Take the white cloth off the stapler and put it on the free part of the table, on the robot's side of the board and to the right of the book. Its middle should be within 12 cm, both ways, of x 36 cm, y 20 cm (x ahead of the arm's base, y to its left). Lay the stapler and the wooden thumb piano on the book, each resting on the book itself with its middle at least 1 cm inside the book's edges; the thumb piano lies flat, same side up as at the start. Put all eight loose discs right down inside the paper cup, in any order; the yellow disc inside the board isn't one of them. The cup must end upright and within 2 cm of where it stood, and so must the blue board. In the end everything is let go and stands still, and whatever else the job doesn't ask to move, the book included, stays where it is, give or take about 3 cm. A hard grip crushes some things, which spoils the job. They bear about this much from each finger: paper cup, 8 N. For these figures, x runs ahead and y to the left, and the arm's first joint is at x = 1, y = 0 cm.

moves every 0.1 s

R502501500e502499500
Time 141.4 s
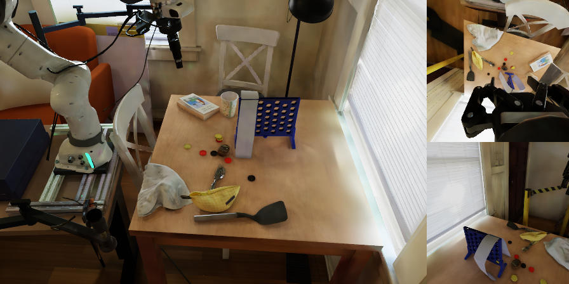C541 R467639506513599501480502598088e340579487

R510503500e510495502
R521508499500499501500e521491503
R536513499e536485506
R551519497501498502500e553481508
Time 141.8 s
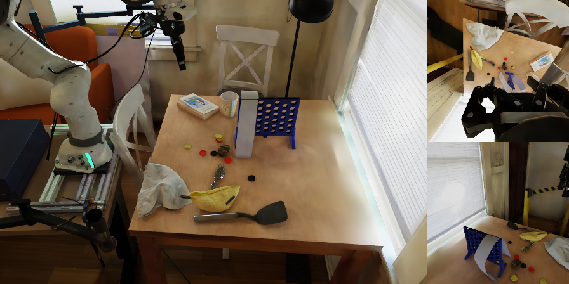C541 R470641506513599501479502598088e343578487

R565527494501497502500e569478510
R577536490501497503500e584479511
R585547487501497504500e596483511
R589558484501497504500e606490510
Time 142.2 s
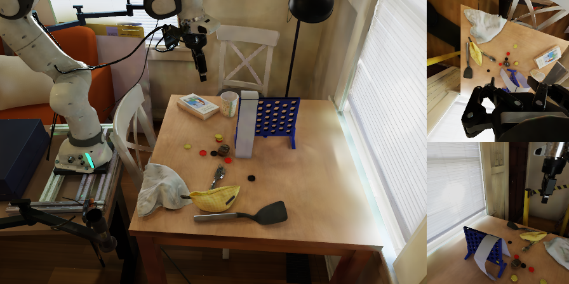C541 R490653504511599501478501597088e364573490

R592570481501496504500e613499509
R591581478501496504500e616510506
R587591476501497504500e617521503
R582599474501497504500e614532500
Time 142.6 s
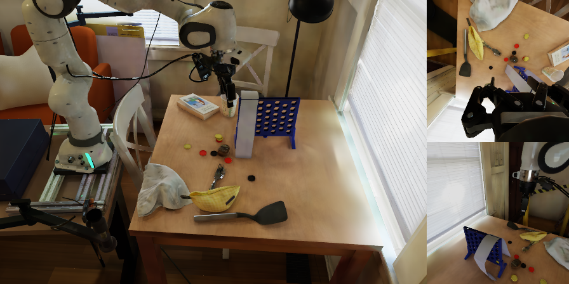C541 R512677497506600501475501597088e394574492

R574606472501497504500e609542498
R565609471501497503500e601551495
R556609471501497503500e591556494
R546606471501497502500e580559493
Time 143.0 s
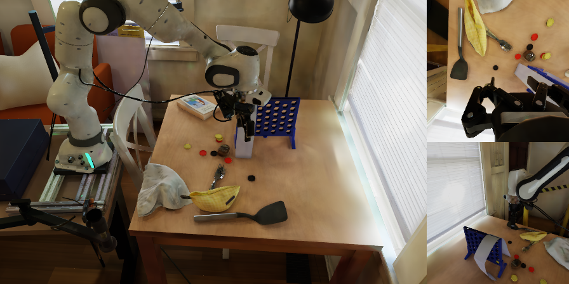C541 R527710489502600500473501596088e422586491

R537599473501497501500e568559492
R529588476501497501500e556556492
R523574479e544550492
R519557484e533540494
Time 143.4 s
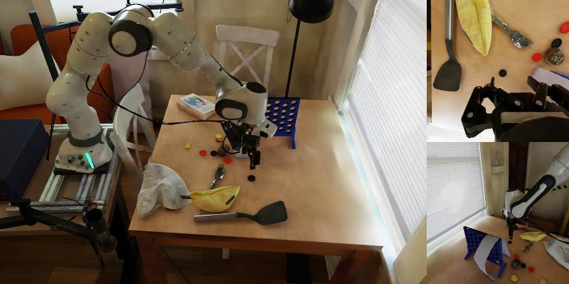C541 R532738482498600500471500596088e438601489

R516537489501498499500e521529496
R513518494e512517497
R512505497
R510498498
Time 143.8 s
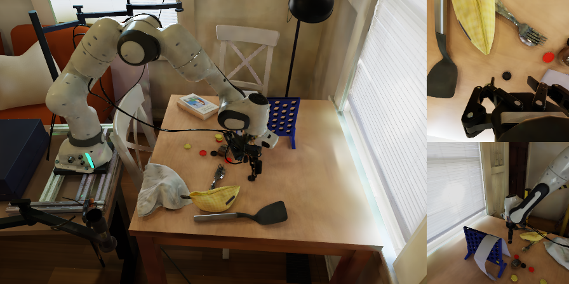C541 R534745480498600499471500596088e443607488

R508497498
R506498498
R505499498
R504499499
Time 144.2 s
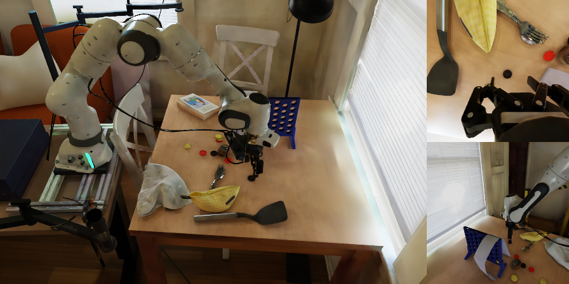C541 R535744480499600500470500595088e443607488

R503500499
hold
hold
hold
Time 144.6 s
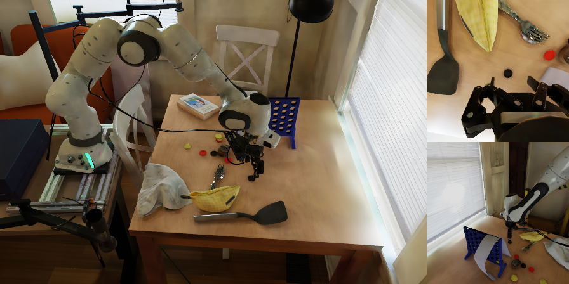C541 R536744479499600500470500595088e443608488

hold
hold
hold
hold
R503507502500500500462
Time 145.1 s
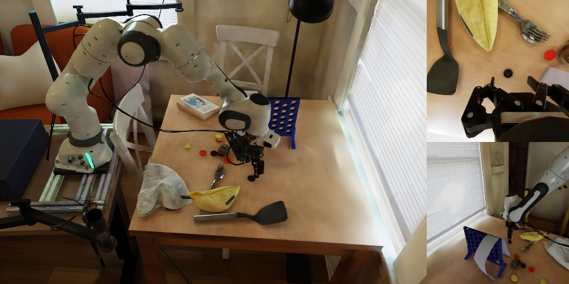C541 R536745479499600500470500595086e443608488

R506515502500500500462
R506522502500500500465
R505526501500500500475
R503526500500501500483
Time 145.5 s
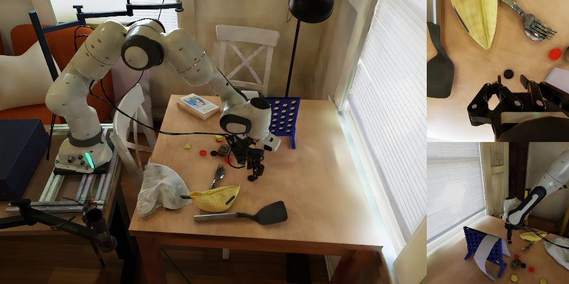C541 R537750480499600500470499595053e445611488

R502524500500501500492
R501517500
R499511500
R500504500
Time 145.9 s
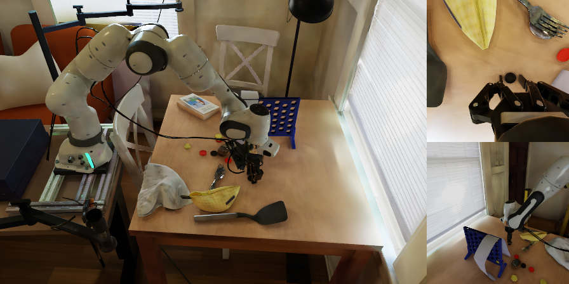C541 R537756480499600500470499595049e447615488

hold
hold
hold
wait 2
R499500500500500500462
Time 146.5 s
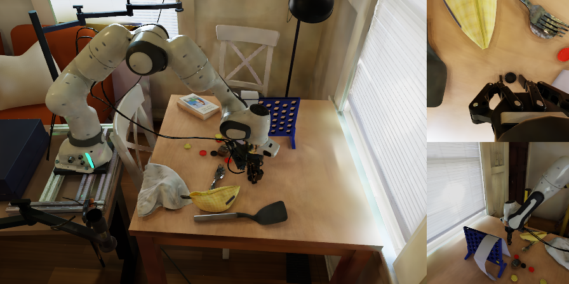C541 R537756480500600500470499595047e447615488

R499500500500500500462
R499500500500500500466
R498501501500500500475
R497501502500500500481
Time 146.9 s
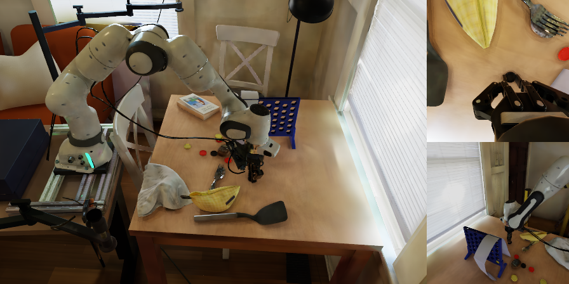C541 R537756480500600500470500595031e447615488

R497501502500500500481
R497501502500500500481
R497501501
R497501501
R497501501
R497501501
R494491501
R490481502
R486462507
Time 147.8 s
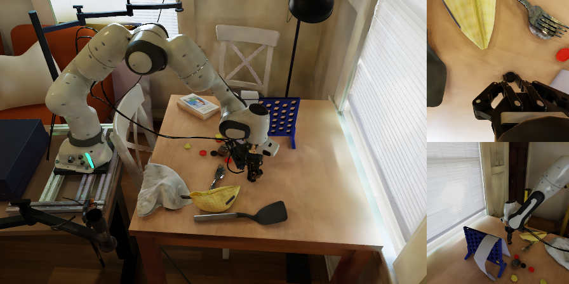C541 R536755481500600501470499595031e446613488

R485443510
R478441516
R468447522
R462458524
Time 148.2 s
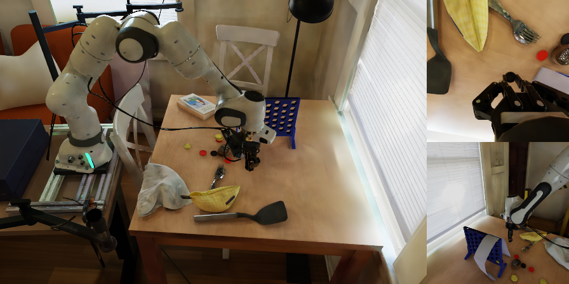C541 R533743486502600502469499595031e440604490

R457470526498501503490
R456476526498501502490
R458480523
R459481523
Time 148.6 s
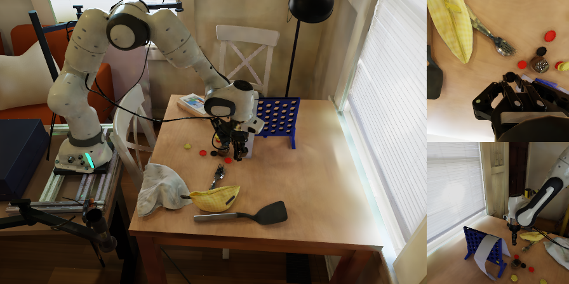C541 R522739495499600502469498595031e434597493

R460480523498502499490
R463479522498502499490
R463478524498501499490
R463478525497501499490
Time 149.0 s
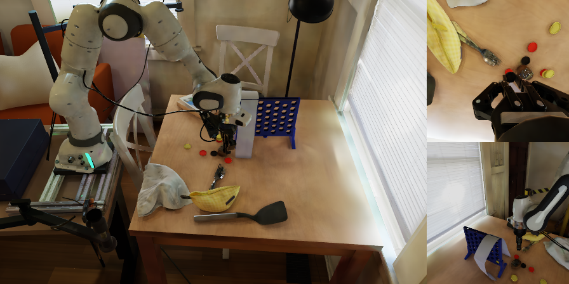C541 R510737504498600502469497595031e427591496

R466479524497501499490
R469479528497501498490
R472479531498501498490
R476479531
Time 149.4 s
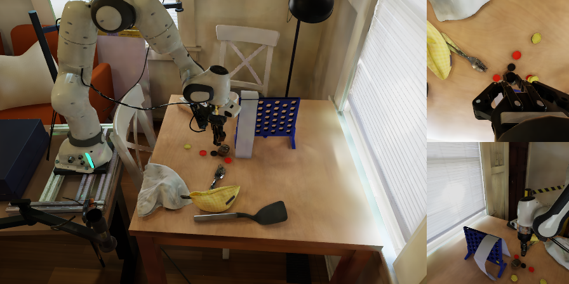C541 R500734515498600502469498595031e421586499

R482479534
R487479536
R492480536
R497481538
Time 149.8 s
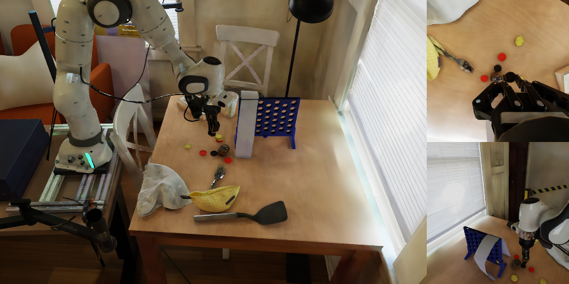C541 R495731527499600502469498595031e417584502

R500481539
R503482538
R507481539
R509481540497501500490
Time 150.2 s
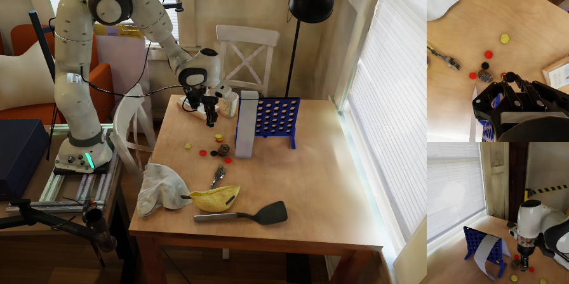C541 R493729541500600503469498595031e415583506

R510482539497501501490
R512484541497501501490
R513486542497501501490
R514489540497501501490
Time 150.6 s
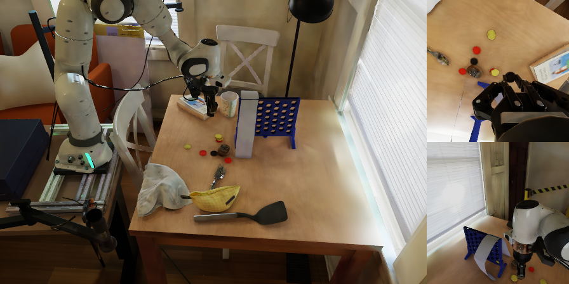C541 R494725554500600503469497595031e415584509

R517490541496502501490
R520491542496502500490
R521491541496501500490
R527491540496501500490
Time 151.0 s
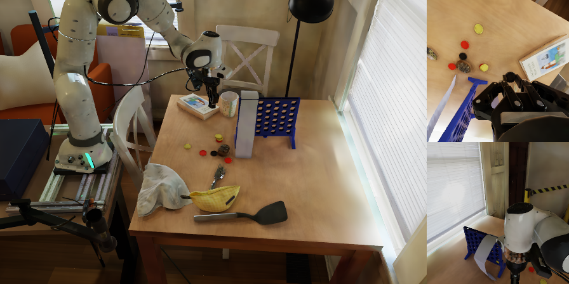C541 R496723567500600503469497595031e417586514

R532491539496501501490
R535492536496502500490
R539493536496502500490
R540495537496501500490
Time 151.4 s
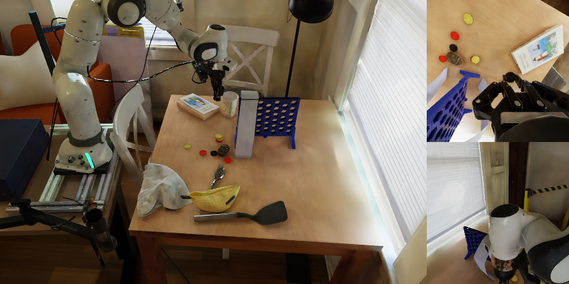C541 R502720579500600503469497595031e421591518

R539495536496501500490
R540500537496501500490
R540504537496501500490
R535505530496502500490
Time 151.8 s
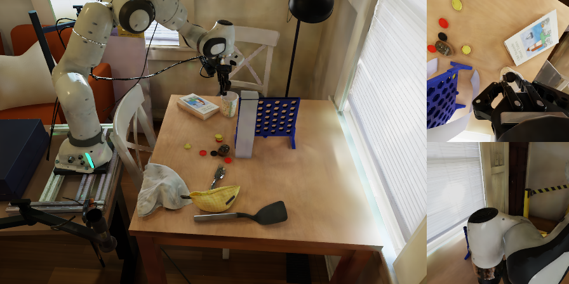C541 R510720590500600504469496595031e426598524

R530516522496502500490
R525523515496502500490
R520520508495501499490
R516521504495501499490
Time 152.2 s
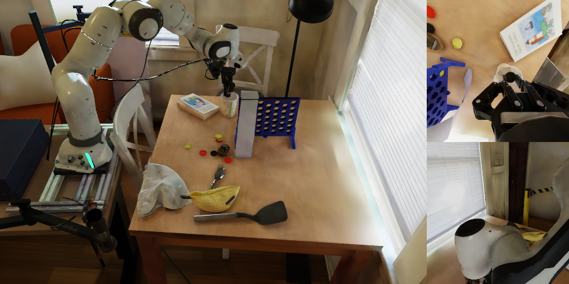C541 R514727595499600503469496595031e431606528

R513518501496501499490
R512514500496501498490
R513512499496501498490
R513510500497501497490
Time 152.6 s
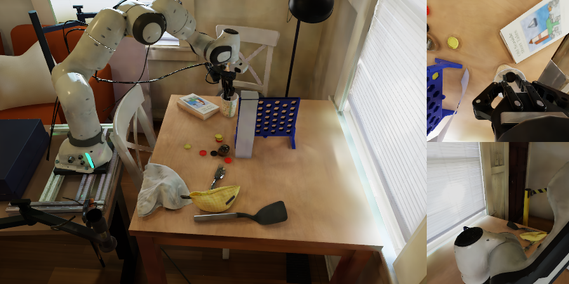C541 R514733595497600503469497595031e433609529

R514508500497501497490
R513505500497501497490
R513504499497501497490
R513505499497501497490
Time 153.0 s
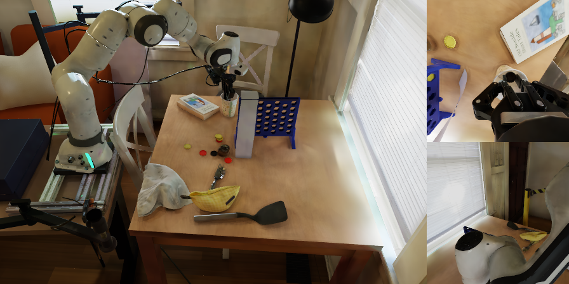C541 R514736595497600503469496595031e434611530

R513506499497501497490
R513506499497501497490
R513503499497501497490
R513500498497501497490
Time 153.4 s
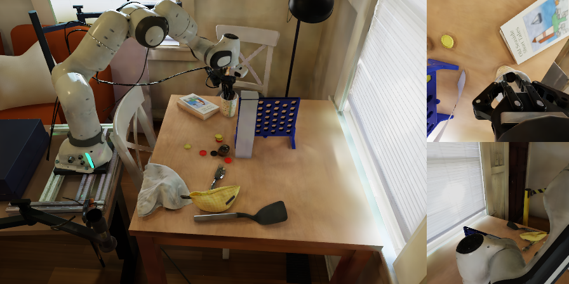C541 R514738595497600503469496595031e435612530

R513498498496501497490
R513497498496501497490
R511498498497501498490
R506499499
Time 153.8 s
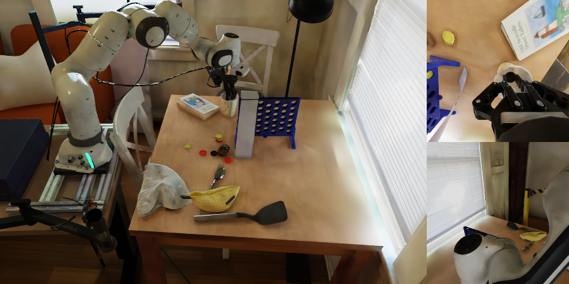C541 R517737595500600502470499595031e435613531

R502500498
hold
R499499498
R498499499
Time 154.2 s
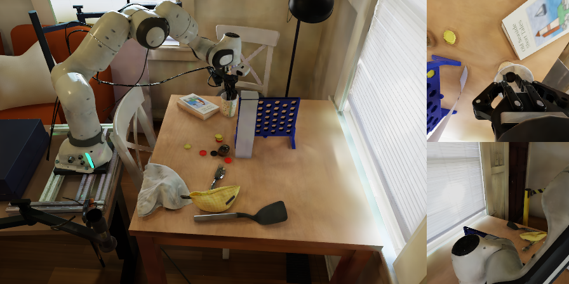C541 R517738595500600500470500595031e435614531

hold
hold
hold
R499499500500500500514
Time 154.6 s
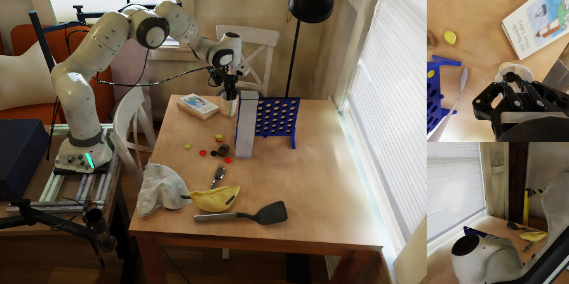C541 R517738595500600500470500595031e435614531

R499499500500500500507
R499499500500500500507
hold
hold
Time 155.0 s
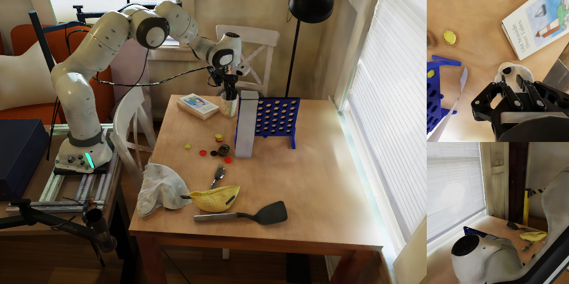C541 R517738595500600500470500595037e435614531

hold
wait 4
R499491499
R499482499
R499470499
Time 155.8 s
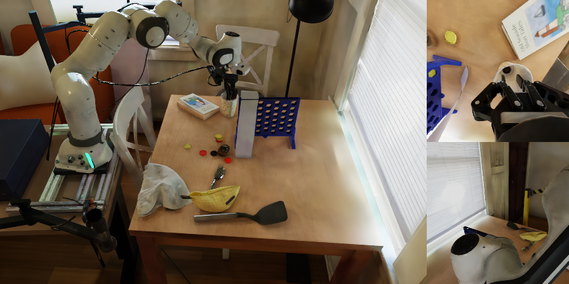C541 R517736595500600500470500595037e434613531

R498460499
R491453490
R483449482
R473464470
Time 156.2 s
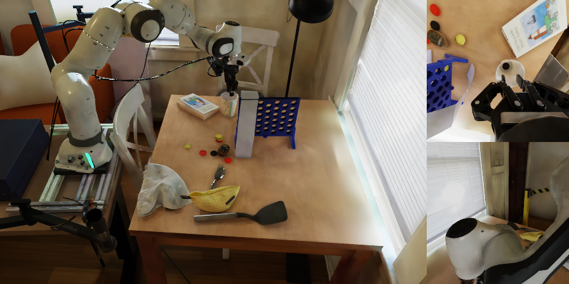C541 R517723594501600499470501595037e431606528

R465480461
R462494457
R462503456
R463506457
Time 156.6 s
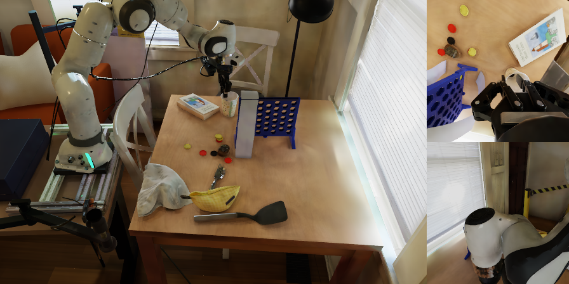C541 R508721583499600497472502596037e425597523

R465506460503498499500
R467506459503498499505
R469507458503497499505
R472507459503497498500
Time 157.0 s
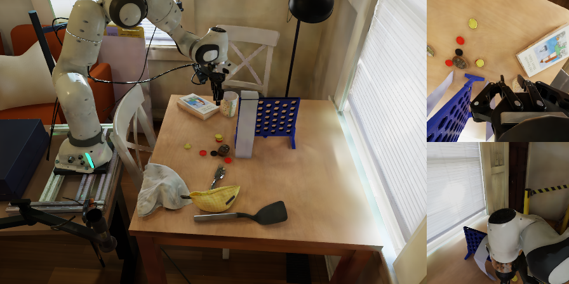C541 R500724572498600497472502596043e421591518

R476508457503497498500
R479508456503497498500
R482507457503497498500
R485508456503497498500
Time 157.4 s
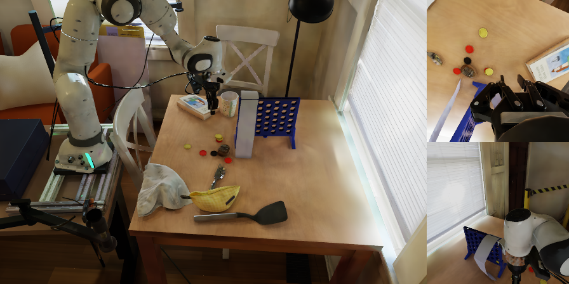C541 R494728559498600497472502596043e418587514

R487508455503497498500
R489508456503497498500
R489508456503498498505
R490508455503498498505
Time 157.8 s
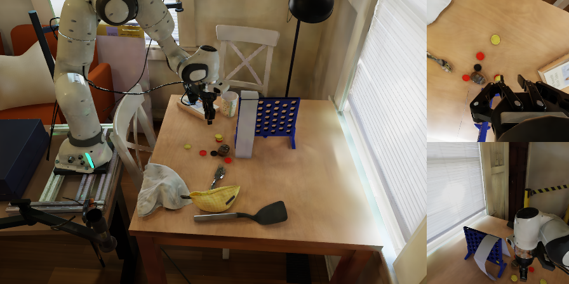C541 R491732548498600497472502596044e417586510

R490507458503497498500
R491507457503497498500
R491508457503497498500
R492508458503498498500
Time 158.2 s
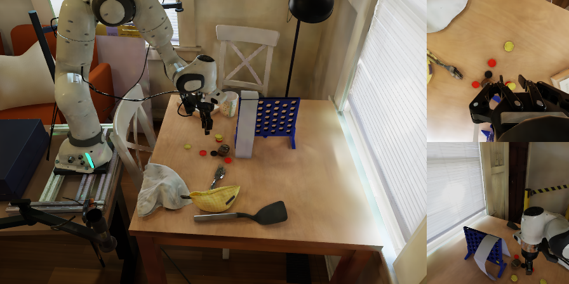C541 R488737533498600497472502596048e418585506

R493512463503498498500
R494514470503498498500
R496514477503498498500
R498515483503498497500
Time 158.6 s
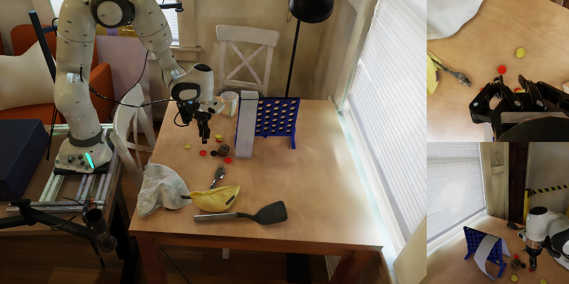C541 R485741523498600497472502596048e419585504

R500515487503498497500
R502512491503498498500
R503511493503498498500
R505510495502498498500
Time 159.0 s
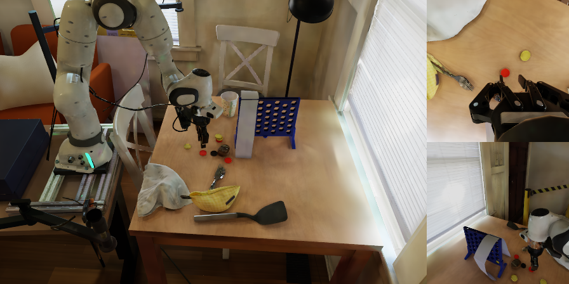C541 R484744520498600498471502596048e421586503

R505511496502498498500
R504512496502498498500
R505513495502498498500
R505512495502498498500
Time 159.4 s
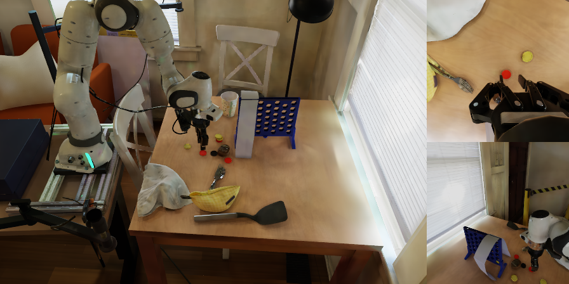C541 R483746520498600498471501596048e422587503

R506509496502498498500
R507506497503498498500
R507504497503498498500
R507503498503499497500
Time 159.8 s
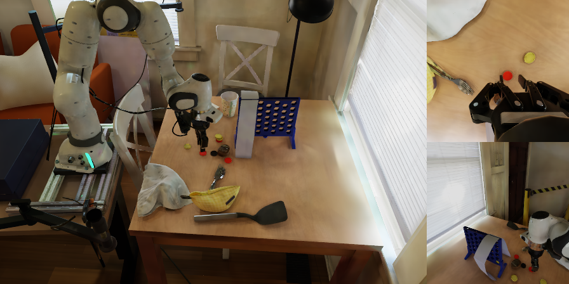C541 R484747519498600498471501596048e423588503

R507503500502499497500
R504503501
R502502502
hold
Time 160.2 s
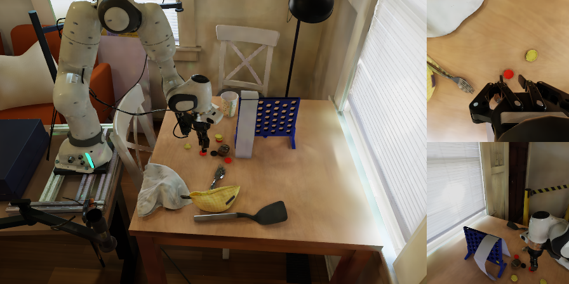C541 R485748519500600499470501595048e424589503

hold
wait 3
R502507500
R504514502
R504520502
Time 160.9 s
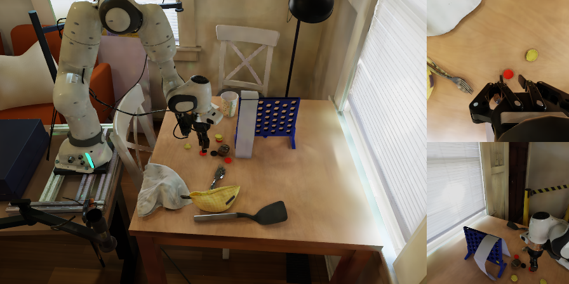C541 R485749519500600500470500595048e425590503

R504524501
R502521501
R501516500
R502509500
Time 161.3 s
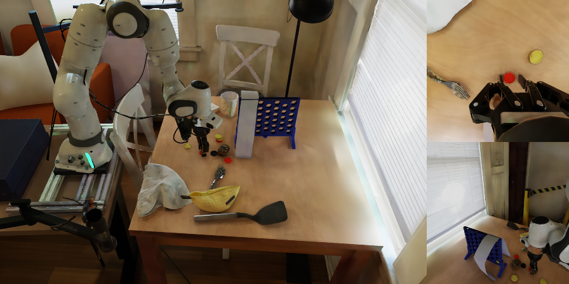C541 R485754519500600500470500595048e429593504

R503504500
R504501500
R504501500
R503501500
